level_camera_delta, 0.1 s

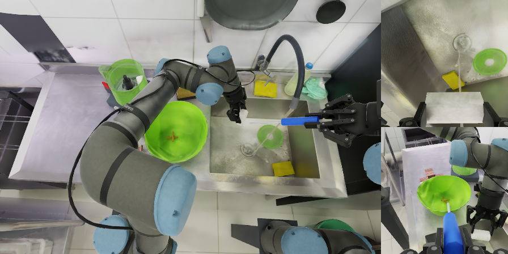R 311 506 234, -75 62 25, 32 0 95, 22. L 214 814 401, 39 88 -26, 42 8 90, 64. Camera 1223, 0 92 39, 100 0 0

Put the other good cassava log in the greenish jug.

R477505519498498494478 L435471518502493511460
